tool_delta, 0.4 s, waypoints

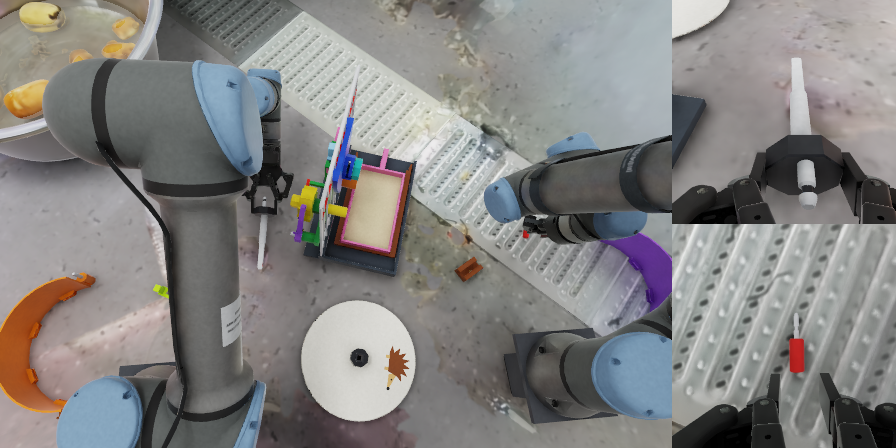R 515 901 315, 8 97 25, 96 0 -30, 28. L -145 924 372, -3 63 -78, -100 0 4, 51. Camera 973, 3 94 34, 100 -3 0

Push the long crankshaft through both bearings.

R500500500500500500501 L507500492501500498459
